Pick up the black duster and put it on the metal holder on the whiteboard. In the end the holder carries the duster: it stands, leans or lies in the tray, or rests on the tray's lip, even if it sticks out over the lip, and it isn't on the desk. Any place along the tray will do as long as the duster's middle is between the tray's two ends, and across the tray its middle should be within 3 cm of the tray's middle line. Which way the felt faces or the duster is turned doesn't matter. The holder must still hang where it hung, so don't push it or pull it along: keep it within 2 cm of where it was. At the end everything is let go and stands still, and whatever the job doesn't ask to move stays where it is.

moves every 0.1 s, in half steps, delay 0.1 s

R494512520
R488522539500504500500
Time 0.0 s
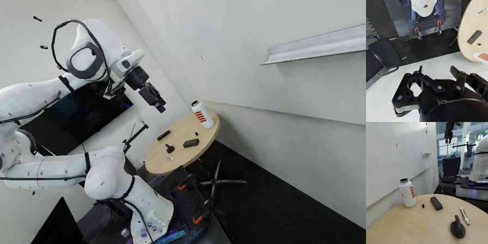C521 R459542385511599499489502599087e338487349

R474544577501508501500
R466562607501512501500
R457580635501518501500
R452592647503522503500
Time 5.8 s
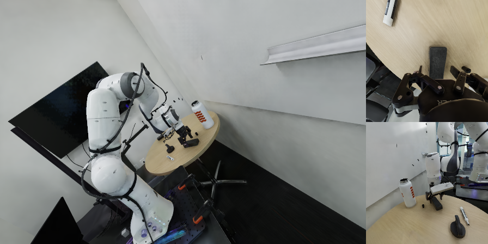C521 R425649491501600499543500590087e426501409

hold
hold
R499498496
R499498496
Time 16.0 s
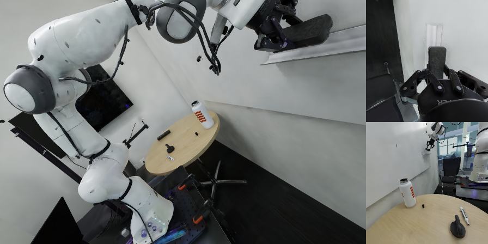C521 R563540357554580528574440531048e411476360

R528546504502506496490
R523536501502504496490
R518526499
R516520499
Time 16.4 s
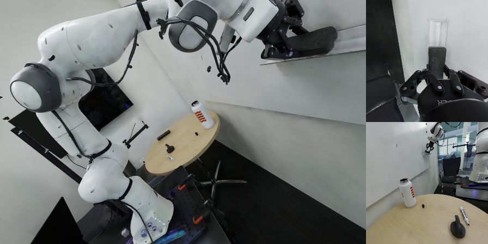C521 R565547358554580527574440529047e414477360

R516514499
R516512499
R516512499
R514512500
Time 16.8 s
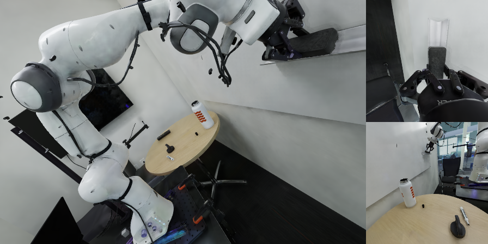C521 R565547358554579527574439529047e414477360

R514510500
R516510499
R513510499
R511506497
R507502496
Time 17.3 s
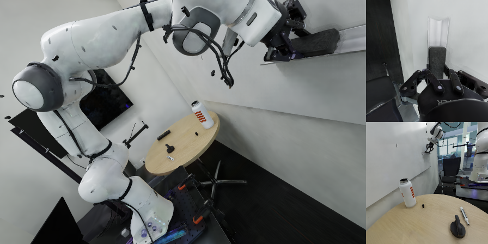C521 R566549358555579527573439529047e415478360

R504500496
R502498496
R503498497
hold
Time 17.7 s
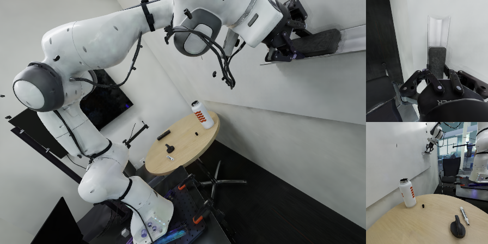C521 R567549358556579527573438529047e416478360

hold
R500498500500500500514
R501498501500500500512
R500498503500500500512
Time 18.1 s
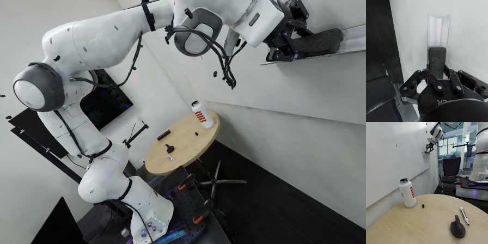C521 R567549357556579527573438529050e416478360

R500496503500500500507
R500494503
R500494503
R494486500
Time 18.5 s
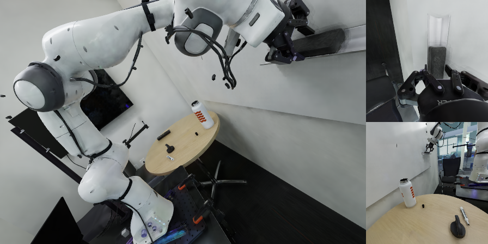C521 R567549357556579527573438529059e416478360

R486480497
R471460489
R452442482
R433426473500500503514
